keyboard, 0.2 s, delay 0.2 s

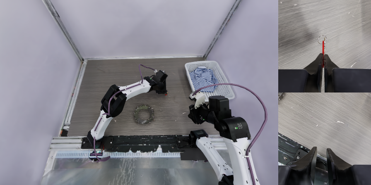R 270 659 230, -32 76 56, 86 -1 50, 19. L 173 791 449, 53 78 35, 85 -50 -18, 3. Camera 856, -2 87 49, 100 3 0

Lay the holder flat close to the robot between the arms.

L> d1 f4 w1 x3
